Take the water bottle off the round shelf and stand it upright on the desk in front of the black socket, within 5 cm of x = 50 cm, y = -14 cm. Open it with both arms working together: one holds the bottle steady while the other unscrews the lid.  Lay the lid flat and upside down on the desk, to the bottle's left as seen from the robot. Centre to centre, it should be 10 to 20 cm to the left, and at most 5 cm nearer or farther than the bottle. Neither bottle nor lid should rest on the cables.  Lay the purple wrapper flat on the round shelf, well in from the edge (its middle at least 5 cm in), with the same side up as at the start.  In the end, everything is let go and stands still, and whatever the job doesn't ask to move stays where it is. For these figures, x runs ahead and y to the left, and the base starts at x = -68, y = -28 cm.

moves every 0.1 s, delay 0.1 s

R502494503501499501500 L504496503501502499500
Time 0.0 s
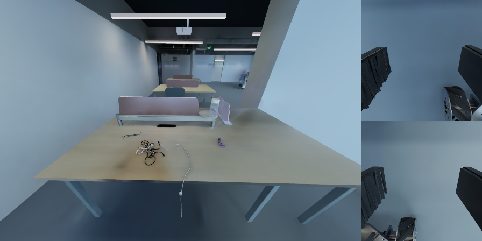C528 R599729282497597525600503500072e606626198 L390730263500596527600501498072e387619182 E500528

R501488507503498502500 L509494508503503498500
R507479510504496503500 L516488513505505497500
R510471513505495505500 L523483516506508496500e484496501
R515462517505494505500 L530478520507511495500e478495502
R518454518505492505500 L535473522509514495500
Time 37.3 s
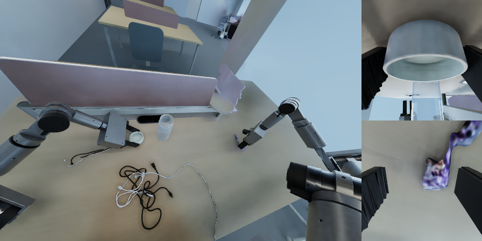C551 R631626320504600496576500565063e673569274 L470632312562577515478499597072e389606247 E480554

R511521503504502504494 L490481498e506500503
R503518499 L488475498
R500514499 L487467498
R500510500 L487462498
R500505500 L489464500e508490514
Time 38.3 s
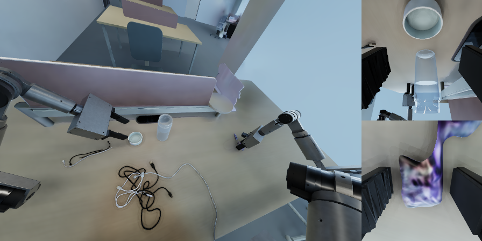C551 R634635320500600499577500564056e673575264 L461608310562577515478499597073e391600254 E480554

R500500501500500500491 Le507501500
R500500500500500500491
R500500500500500500491
R500500500500500500491
R499500500500500500491
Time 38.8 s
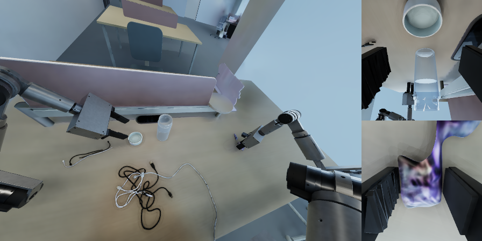C551 R634635320501600500577500564041e673575264 L461607310563577515477499597073e393601255 E480554

R500500501500500500491
R500500500500500500491
R500500500500500500495
R500500500500500500495
R499500500500500500495
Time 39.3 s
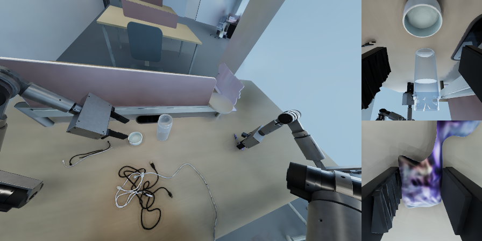C551 R634635320501600500577500564038e673575264 L461607310563577515477499597073e393601255 E480554

R500500500500500500505
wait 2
R499492500
R499485500
R499473503
R498464504
R491457514
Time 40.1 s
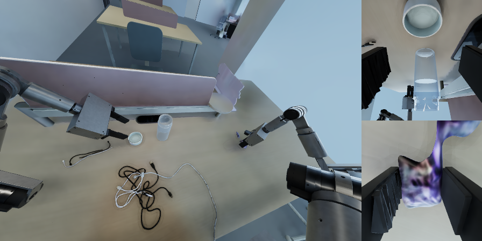C551 R634627321500600499577500563038e673573268 L461607310563577515477499597073e393601255 E480554

R484453522
R480451526
R479451529
R479453529
R478453529
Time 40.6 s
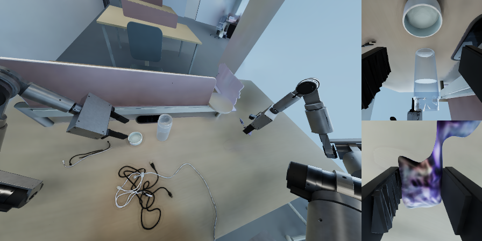C551 R625602332501600499577500564038e669557288 L461607310563577515477499597073e393601255 E480554

R473463534
R467472539
R464486541
R462496543
R462500542
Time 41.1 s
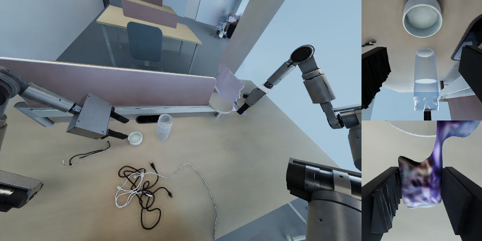C551 R608586353500600501577500564038e656536307 L461607310563577515477499597073e393601255 E480554

R463500541
R471509531
R479518522
R490520511
R498519502
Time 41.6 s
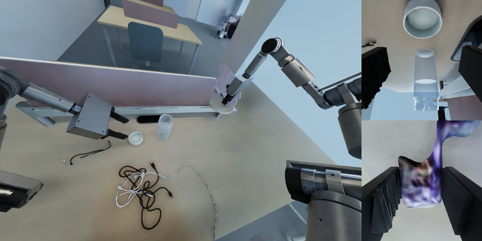C551 R592592370500600501577500564038e640527319 L461607310563577515477499597073e393601255 E480554

R501514499
R501510499
R501505499
hold
hold
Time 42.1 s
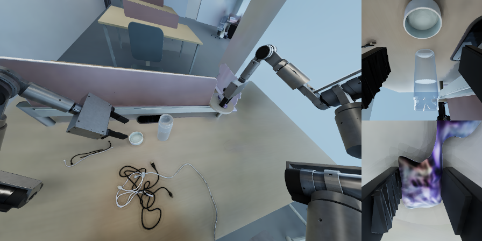C551 R592596370500600500577500564038e640528319 L461607310563577515477499597073e393601255 E480554

hold
R501500500500500500514
R501500500500500500509
R501493500500500500510
R500486500500500500509
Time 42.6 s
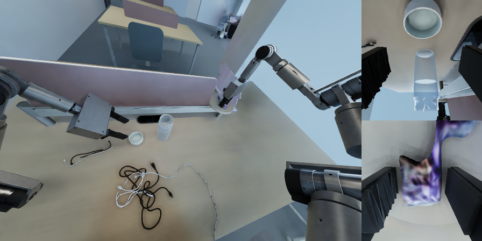C551 R593596369501600499577500564055e640528319 L461607310563577515477499597073e393601255 E480554

R500476499
R501468498
R503465486
R505464475
R506470475
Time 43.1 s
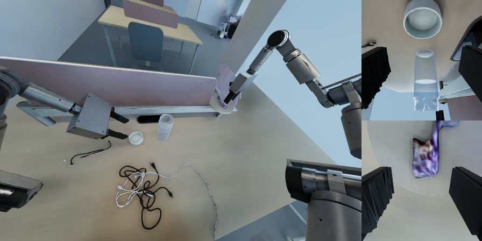C551 R594580364501600499577500564057e641525318 L461607310563577515477499597073e393601255 E480554

R505477477
R504484482
R503489489
R502495495
hold
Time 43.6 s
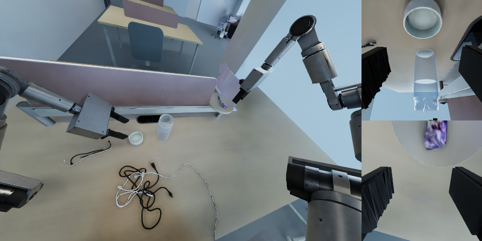C551 R596572355501600500577500564057e645524315 L461607310563577515477499597073e393601255 E480554

hold
hold
hold
hold
hold
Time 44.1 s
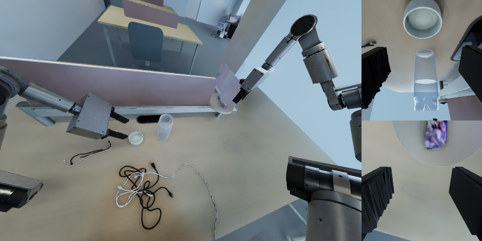C551 R596572355501600500577500564057e645524315 L461607310563577515477499597073e393601255 E480554

hold
hold
hold
hold
hold
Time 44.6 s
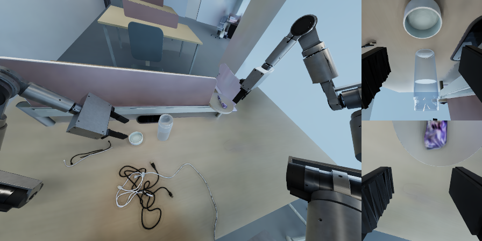C551 R596572355501600500577500564057e645524315 L461607310563577515477499597073e393601255 E480554

hold
hold
hold
hold
hold
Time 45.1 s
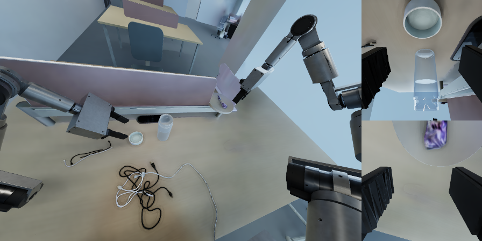C551 R596572355501600500577500564057e645524315 L461607310563577515477499597073e393601255 E480554

done
